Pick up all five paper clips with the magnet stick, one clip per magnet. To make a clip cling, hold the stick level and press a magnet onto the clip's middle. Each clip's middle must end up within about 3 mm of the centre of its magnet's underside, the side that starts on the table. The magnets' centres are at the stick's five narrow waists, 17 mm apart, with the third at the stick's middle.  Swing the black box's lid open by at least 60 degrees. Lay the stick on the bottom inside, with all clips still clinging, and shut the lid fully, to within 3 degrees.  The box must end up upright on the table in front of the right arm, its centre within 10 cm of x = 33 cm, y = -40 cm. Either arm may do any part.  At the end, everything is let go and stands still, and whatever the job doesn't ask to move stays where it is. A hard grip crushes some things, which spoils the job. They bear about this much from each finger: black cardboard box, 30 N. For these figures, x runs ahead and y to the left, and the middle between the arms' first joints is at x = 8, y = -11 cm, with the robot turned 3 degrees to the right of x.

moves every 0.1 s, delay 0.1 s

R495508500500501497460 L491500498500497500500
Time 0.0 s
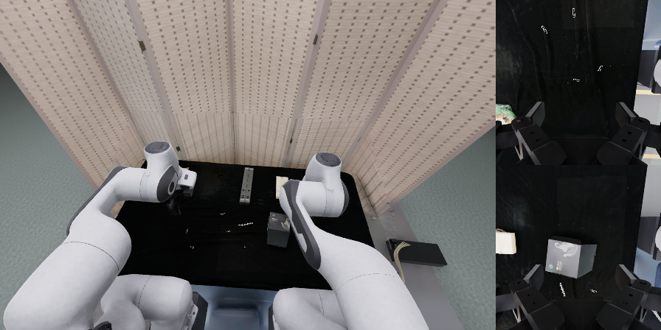C550 R559688349501600502496502400085e552607228 L434690357499600500495500400085e428606239

R489516500499501493460 L483500497500494500500
R480531501499502487460 L468500494500490500500
R475538503499502485460 L462500493500487500500
R469547504499503481460 L450500490500483500500
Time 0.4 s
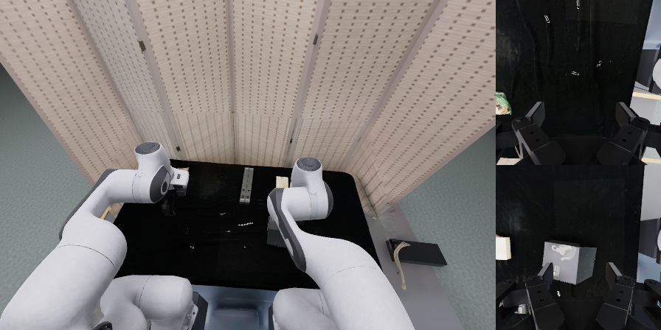C550 R553697348514599500494501400058e549606232 L425690356499600500507500400085e429607237

R466551504498504478460 L445500488500481500500
R460549504498504474460 L441500483500480500500
R458544506497504474464 L442500480500480500500
R457532507497504473473 L445500475500479501500
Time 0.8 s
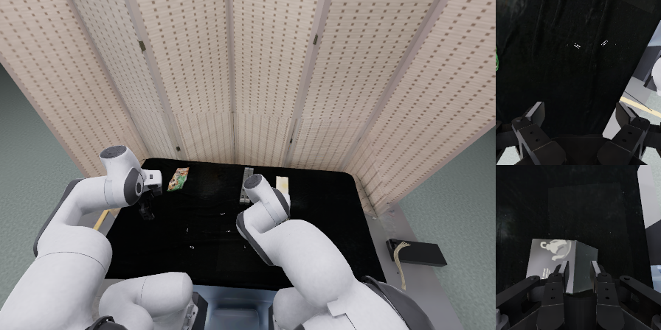C550 R538717348545589496490500401022e543601253 L402690350499600500535500406085e434608236

R459524507496505474483 L446500471500479501500
R475512507498503485492 L470500482499489500500
R476511506498503486500 L474500482499490500500
R487505502499502489500 L487500491499493500500
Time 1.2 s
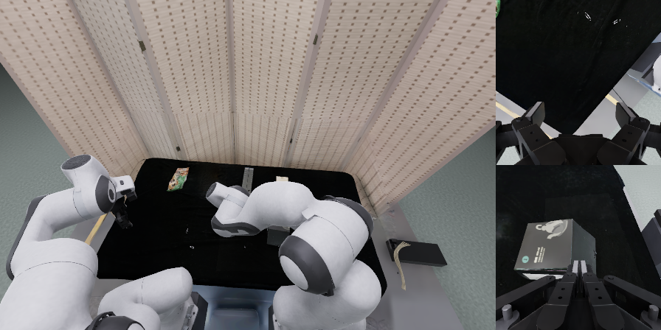C550 R524727350569572488484499401002e542604291 L384690341499600499557500418085e438609235

R467515500497503482500 L471499481500490500500
R480534504498502488499 L472500480500488500500
R487554504499501492499 L468500478500488500500
R499556502 L481500487500492500500
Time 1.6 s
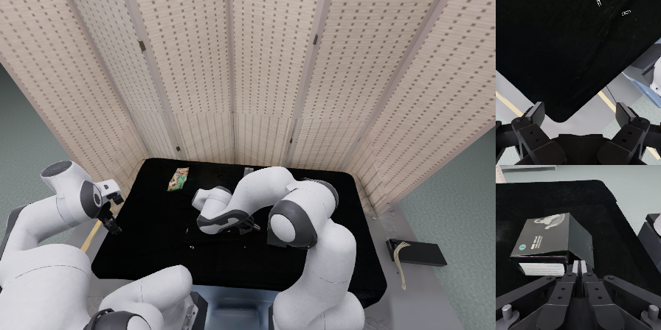C550 R515737350581557484482499402002e538617314 L373690333499600499569500428085e440609236

R503539503 L488500493500495500500
R497522503 L494500498
R497517501 L497501499
R499508501
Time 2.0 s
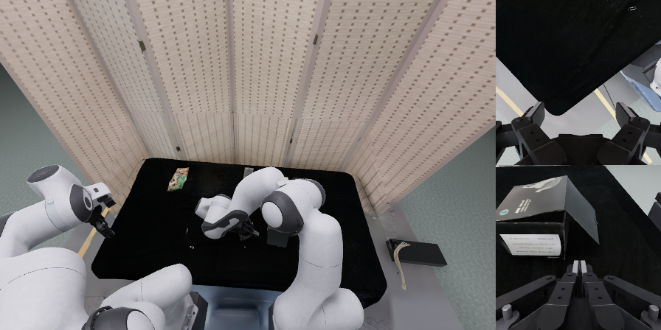C550 R516752350581557484481499402002e536626324 L369690330499600499574500432085e441608236

R500502502
hold
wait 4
R512506499
R525513498
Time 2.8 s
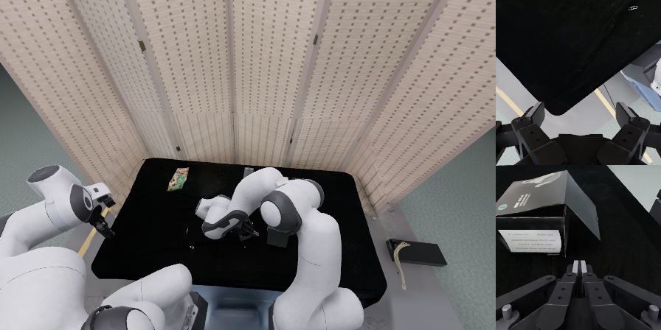C550 R516754351581557484481500402002e536627325 L368690330499600499574500432085e441608236

R534514496
R533509495
R521489497
R512476498
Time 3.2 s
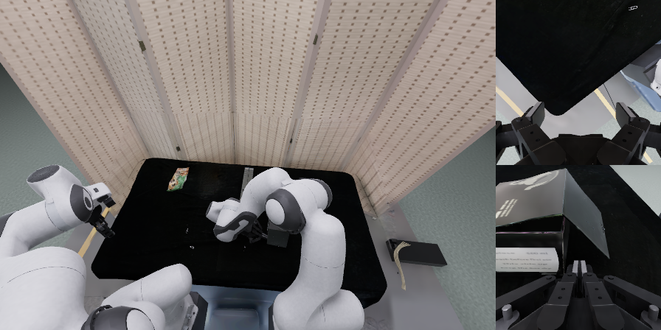C550 R528757349581557484481500402002e539625323 L368691330499600499574500432085e441608237

R503466500
R501465500
R501467505
R503469510
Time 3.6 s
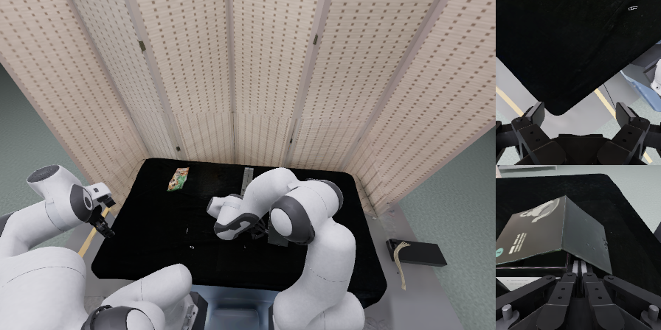C550 R530744350581557485482500402002e541616314 L368690330499600499574500432085e441608237

R504472516
R504475519
R503478522
R504479523
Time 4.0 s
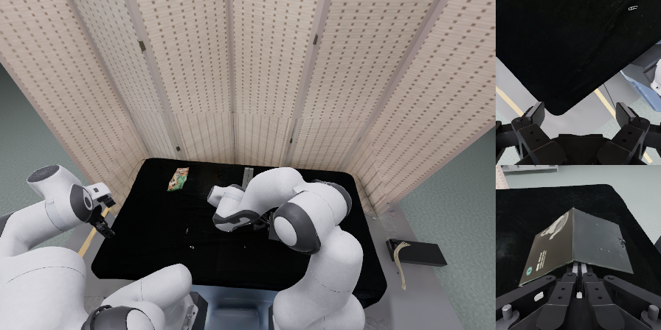C550 R532733357581557485482500402002e542612308 L368690330499600499574500432085e441608237

R505481526
R506483528
R506488529
R505491530
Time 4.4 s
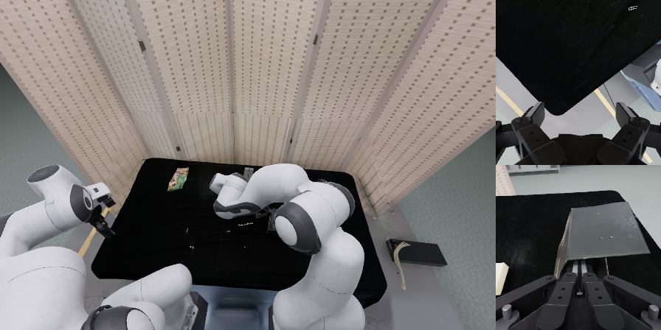C550 R534725368581557485481500402002e543612309 L368690330499600499574500432085e441608237

R505496532
R505499532
R503502519
R502505515
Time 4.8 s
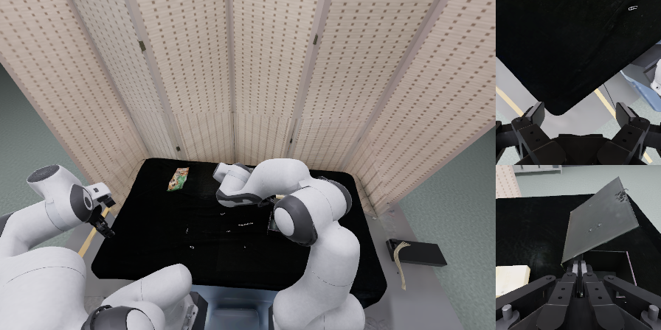C550 R536723380580557484481500402002e544615314 L368690330499600499574500432085e441608237

R502505515
R502506518
R503505512
R501504508
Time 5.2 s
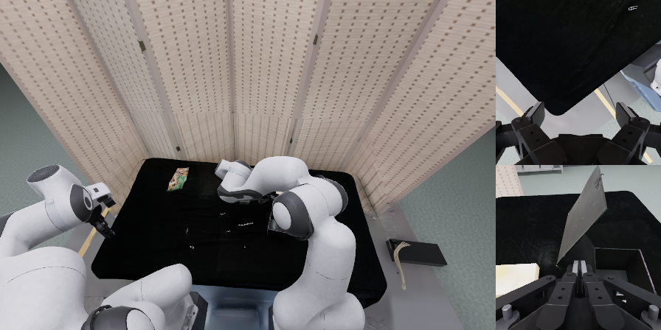C550 R537725386580557484481500402002e544619318 L368690330499600499574500432085e441608237

R500504507
R501506508
R502506507
R501505506
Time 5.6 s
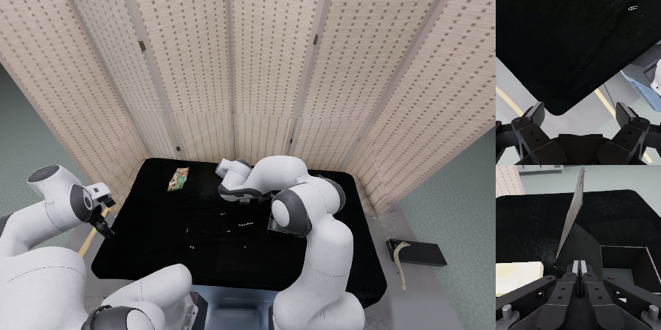C550 R538727389581557484481500402002e544621320 L368690330499600499574500432085e441608237

R500504506
R500505506
R501503504
R501501502
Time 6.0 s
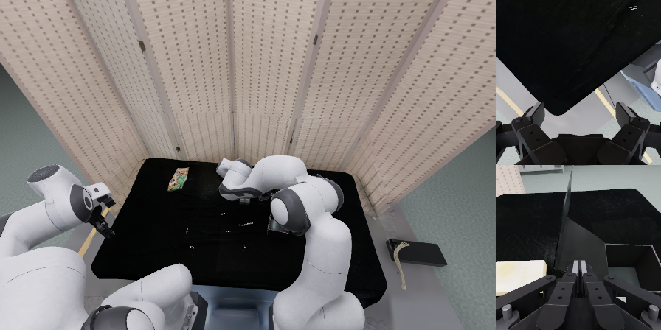C550 R538728391581557484481500402002e543622322 L368690330499600499574500432085e441608237

hold
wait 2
R490499500
R480497500
R465499497500499503540
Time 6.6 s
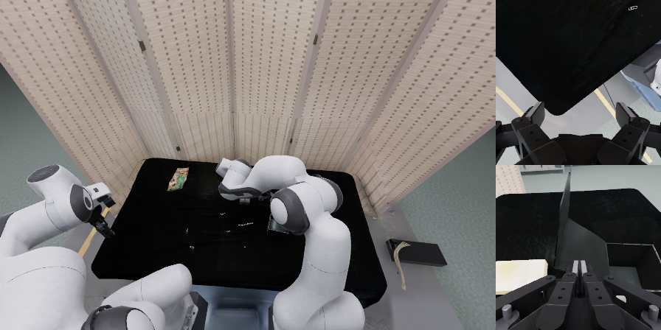C550 R538728391581557485482500402002e543623322 L368690330499600499574500432085e441608237

R458501493500499507540
R465511486501496516537
R475519480501494523528
R484524475501492527520
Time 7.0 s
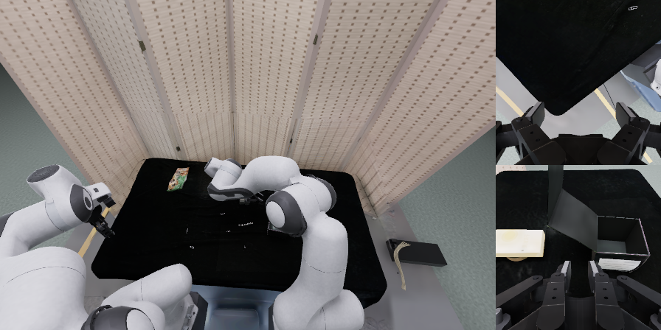C550 R520730388571569489487498401027e541621320 L368690330499600499574500432085e441608237

R482524474500492527511
R476525475499492526500
R476526475498493526500
R478526476497493526500
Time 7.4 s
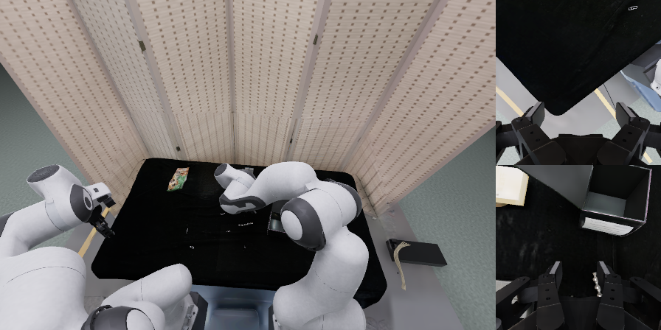C550 R511740379541591496501495400042e548612309 L368690330499600499574500432085e441608237

R480525478497493525500
R483520481498494520500
R485516484498496516500
R489511489498497511500
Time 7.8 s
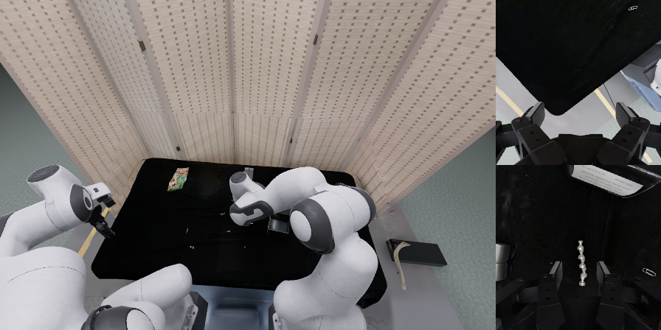C550 R503750371511599495512494401042e553610307 L368690330499600499574500432085e441608237

R492507494498498508500
R497503497499500504500
R498500498
hold
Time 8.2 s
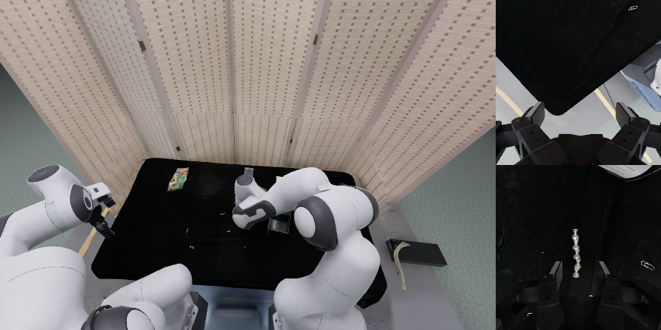C550 R501753369502600493515493401042e556611308 L368690330499600499574500432085e441608237

hold
hold
hold
R502509501501500500484
R504516501501500500484
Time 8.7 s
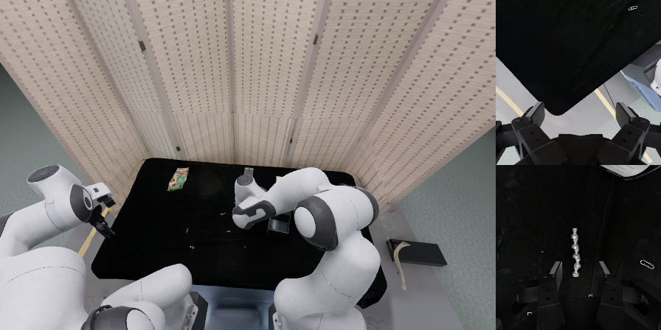C550 R500752369501600493515493401042e556611308 L368690330499600499574500432085e441608237

R504520502500500500488
R503515502
R502508504
R500507502
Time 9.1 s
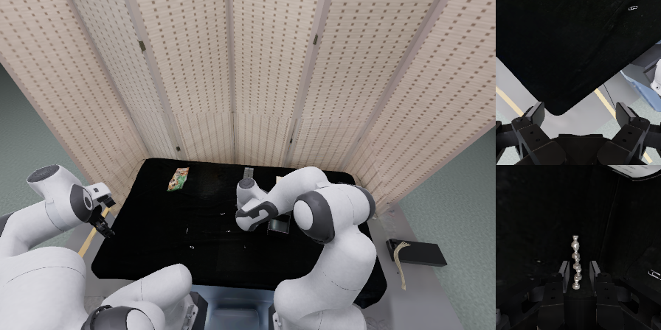C550 R502759369501600493515493401026e556614313 L368690330499600499574500432085e441608237

R499508501
R499509501
R500509501
R500508501
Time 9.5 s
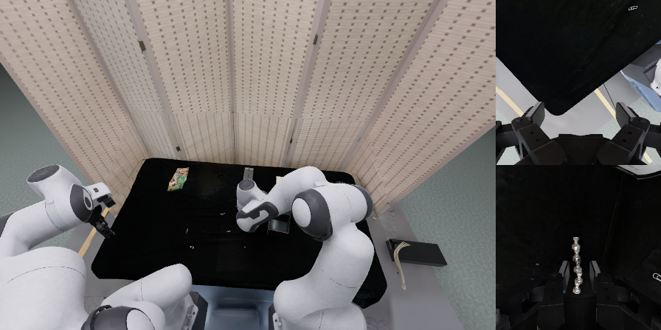C550 R502761369501600493515493401026e556615315 L368690330499600499574500432085e441608237

R500507501
R499504502
R499502501
hold
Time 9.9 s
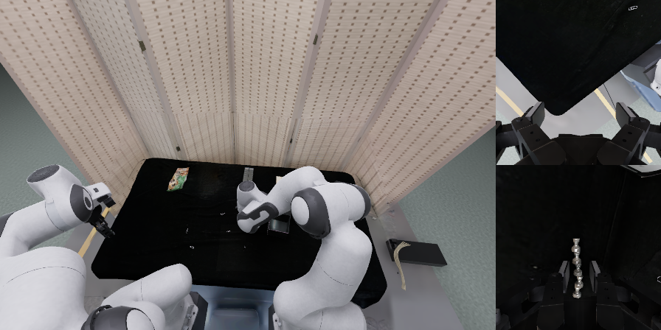C550 R502763369501600494515493401026e556616316 L368690330499600499574500432085e441608237

hold
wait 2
R500501501500500500474
R500501501500500500474
R500500501500500500478
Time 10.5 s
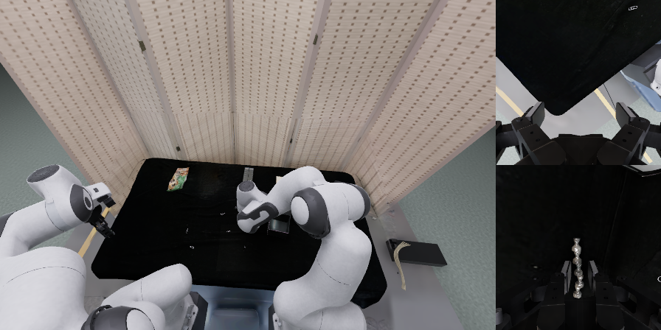C550 R502763369502600494515493401017e556616316 L368690330499600499574500432085e441608237

R500500500500500500487
R500500500500500500490
R500500500500500500490
R500500500500500500490
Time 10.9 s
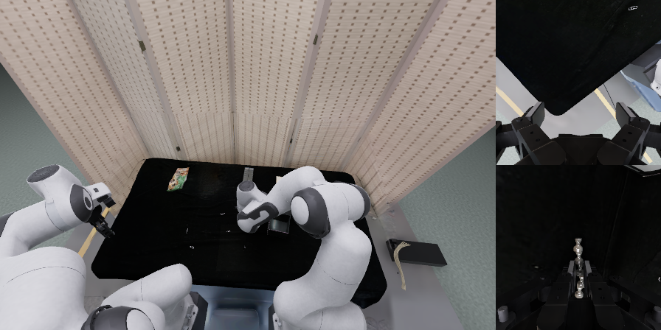C550 R502763369502600494515494401010e556616316 L368690330499600499574500432085e441608237

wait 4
R500490499
R500480498
R495478487498509499490
R491485475497517499490
R484494465496520500490
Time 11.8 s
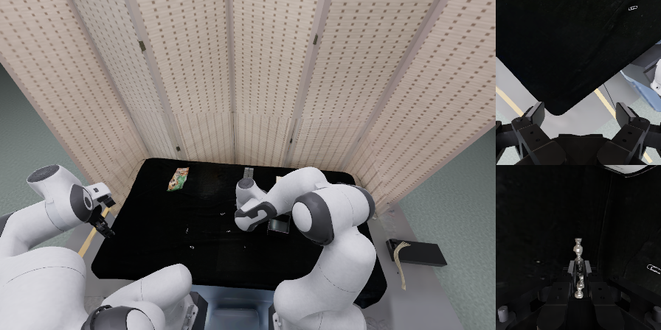C550 R502758368502600493509493401010e555613311 L368690330499600499574500432085e441608237

R485495465496522501490
R488497471496520501490
R490499476497516501490
R493500485499511501490
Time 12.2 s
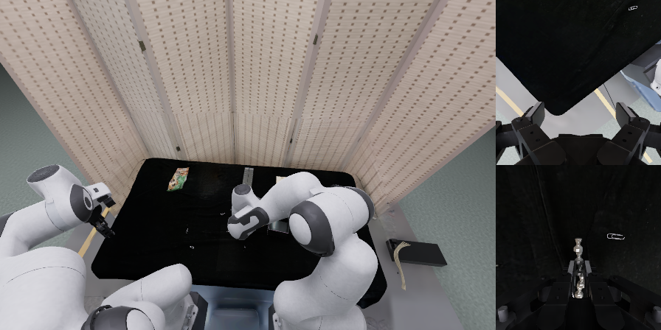C550 R496756354498599487479487403010e552609305 L368690330499600499574500432085e441608237

R495500489499507501490
R498499495500503500490
hold
hold
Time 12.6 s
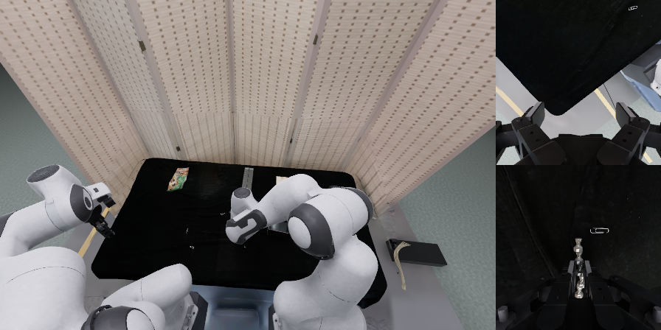C550 R493756350496599485468485406010e550608304 L368690330499600499574500432085e441608237

hold
hold
R501502489
R500503480
R499503481
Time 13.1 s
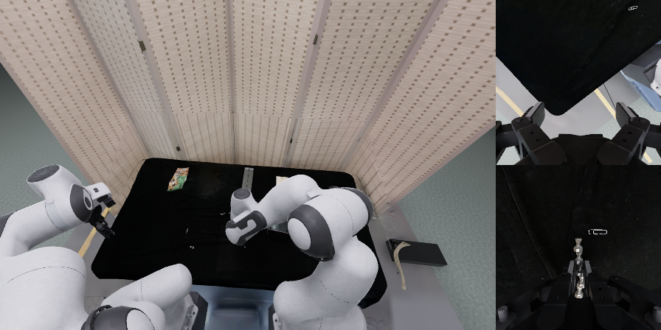C550 R494757347496599486469485406010e550608303 L368690330499600499574500432085e441608237

R498504488
R499507493500501500490
R499510490
R499507493
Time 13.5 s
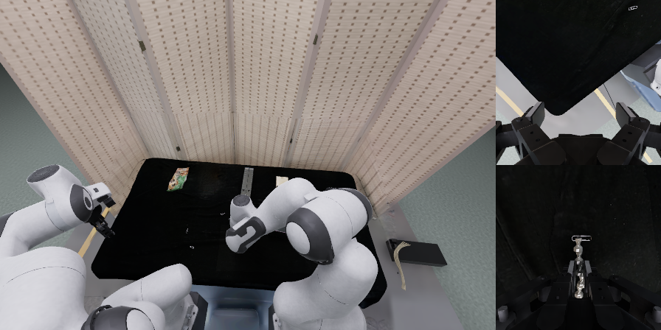C550 R493759342496599486468485406010e549607302 L368690330499600499574500432085e441608237

R499506498
R499506501
R499509500
R498508500
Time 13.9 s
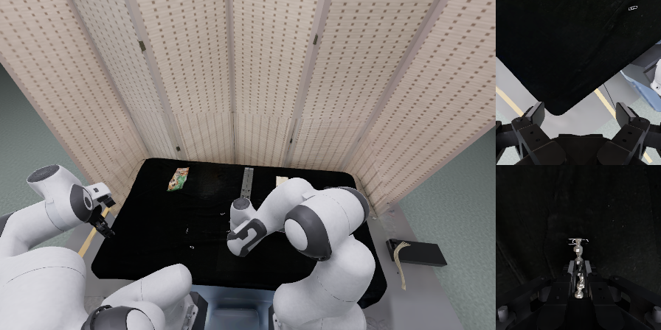C550 R493762340496599486468486406010e548608304 L368690330499600499574500432085e441608237

R499505501
R499502501
hold
R499499500
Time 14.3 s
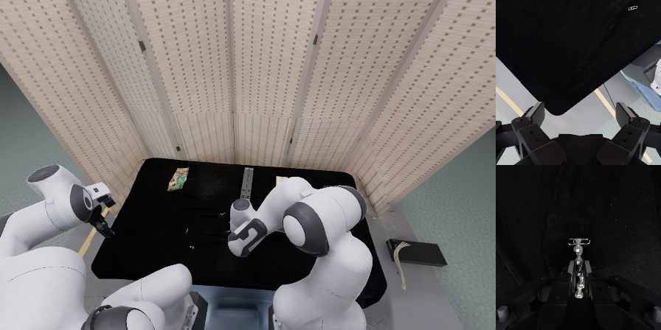C550 R493763340496599486468486406010e548610306 L368690330499600499574500432085e441608237

R499498500
R499498500
hold
hold
hold
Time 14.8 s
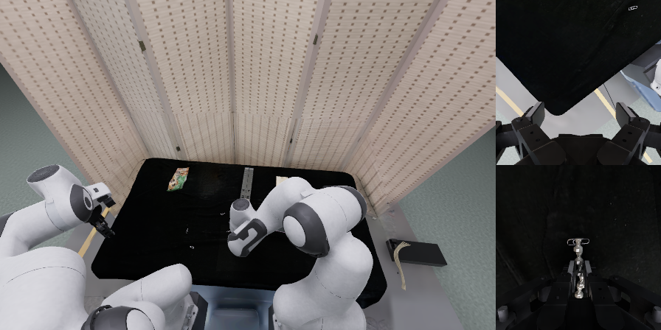C550 R493763341496599486468486406010e548609306 L368690330499600499574500432085e441608237

R499489500
R499479500
R485479496500491500490
R471488491499483500490
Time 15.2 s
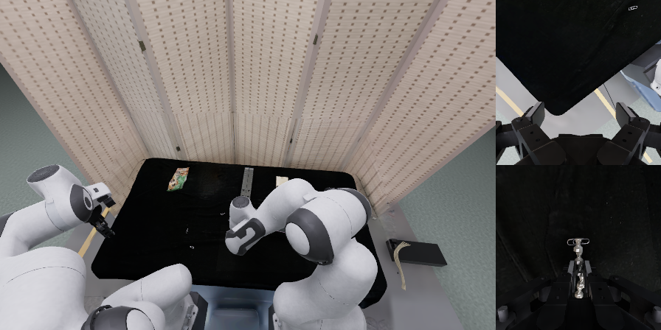C550 R492758341497599486470486406010e548607302 L368690330499600499574500432085e441608237

R455495489499478500490
R454496493499475500490
R452497492500474500490
R452499491500473500490
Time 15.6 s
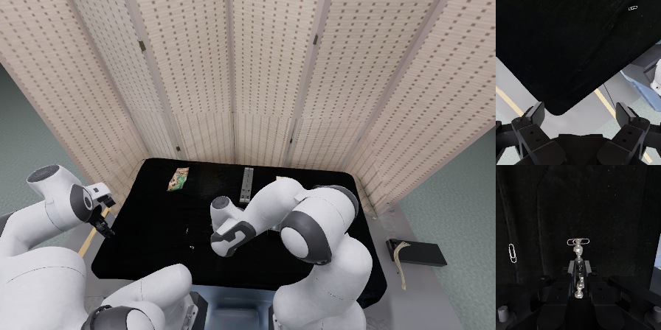C550 R474754336501599485504485401010e543609304 L368690330499600499574500432085e441608237

R451501492500473499490
R451503492500474499490
R453505494500475499490
R456506494500475500490
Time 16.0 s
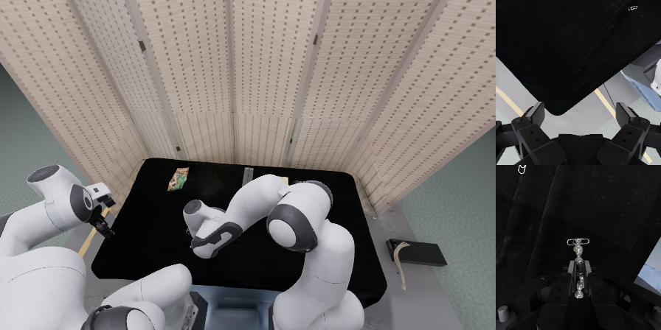C550 R454754332507599487543485411010e535616312 L368690330499600499574500432085e441608237

R463505495500480499490
R469505497500484499490
R480504499500489500490
R486503499500493500490
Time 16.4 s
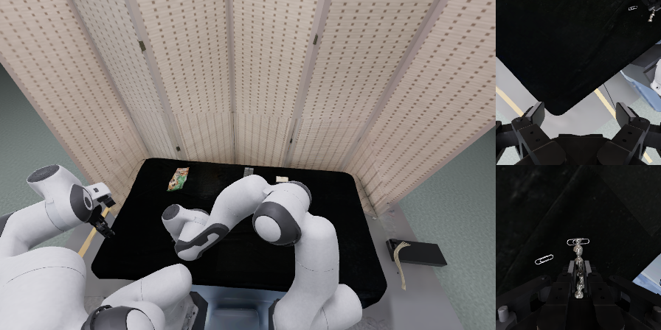C550 R439756329511599489566485426010e527623317 L368690330499600499574500432085e441608237

R496502501500497500490
R499502501
R500502501
hold
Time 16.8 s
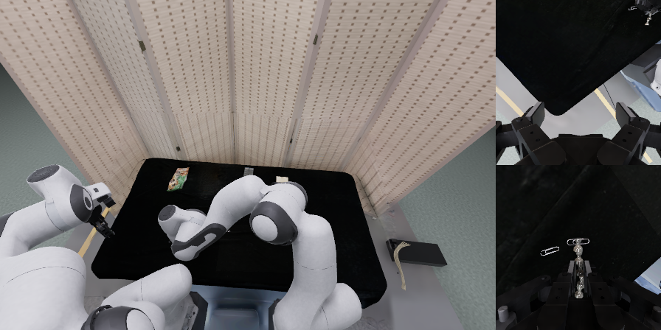C550 R437756329511599489569485429010e525625318 L368690330499600499574500432085e441608237

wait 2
R491503507
R485505514
R486504513
R491507509
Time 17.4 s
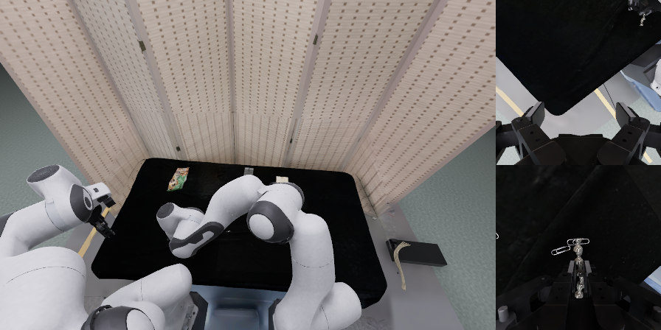C550 R433757333510599489569485429010e523628319 L368690330499600499574500432085e441608237

R494507507
R493509507501499499490
R494507506
R497505503
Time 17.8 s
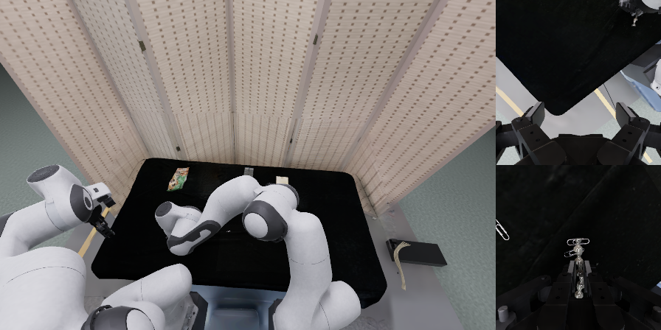C550 R430760335511599489569485429010e520631321 L368690330499600499574500432085e441608237

R499505501
R501508501
R500509501
R499505501
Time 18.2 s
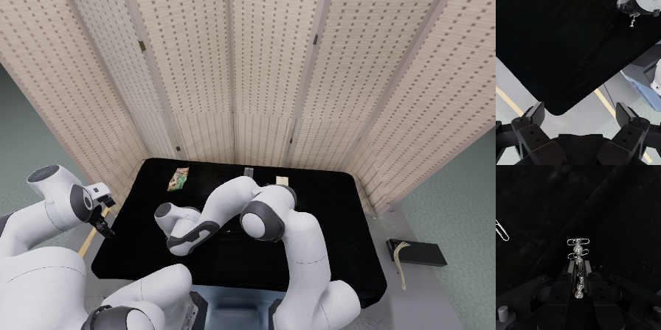C550 R430763336512599490569484430010e519633322 L368690330499600499574500432085e441608237

R499502501
R499502500
R500501500
R500499500
hold
